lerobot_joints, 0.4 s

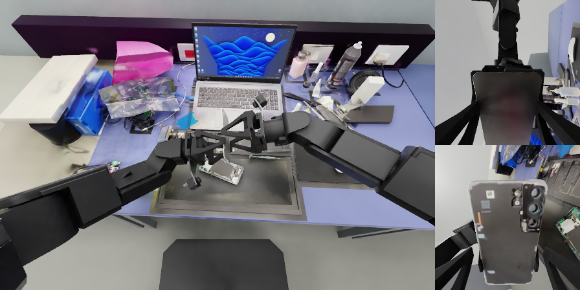R joints -32 33 60 -89 -115 2 42, 491 -5 186, 2 95 -31, 16 -31 -94, 84. L joints 28 -24 -72 61 -36 53 54, 472 8 178, -1 -95 31, 16 -31 -94, 65. Torso joints 26. Base. Camera 218 27 617, 50 0 -86, 0 -100 0
{"right_j1.pos": -31.8, "right_j2.pos": 32.8, "right_j3.pos": 60.3, "right_j4.pos": -88.9, "right_j5.pos": -114.7, "right_j6.pos": 1.9, "right_j7.pos": 41.8, "right_grip.pos": 84, "left_j1.pos": 28.3, "left_j2.pos": -23.9, "left_j3.pos": -71.6, "left_j4.pos": 61.0, "left_j5.pos": -36.4, "left_j6.pos": 52.6, "left_j7.pos": 54.4, "left_grip.pos": 65, "t1.pos": 25.6, "forward.pos": 0.0, "left.pos": 0.0, "turn_left.pos": 0.0}

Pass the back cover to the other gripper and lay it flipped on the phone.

{"right_j1.pos": -31.8, "right_j2.pos": 33.1, "right_j3.pos": 60.3, "right_j4.pos": -89.0, "right_j5.pos": -115.1, "right_j6.pos": 2.4, "right_j7.pos": 42.3, "right_grip.pos": 86, "left_j1.pos": 28.3, "left_j2.pos": -23.9, "left_j3.pos": -71.6, "left_j4.pos": 61.0, "left_j5.pos": -36.4, "left_j6.pos": 52.6, "left_j7.pos": 54.4, "left_grip.pos": 59, "t1.pos": 25.6, "forward.pos": 0.0, "left.pos": 0.0, "turn_left.pos": 0.0}
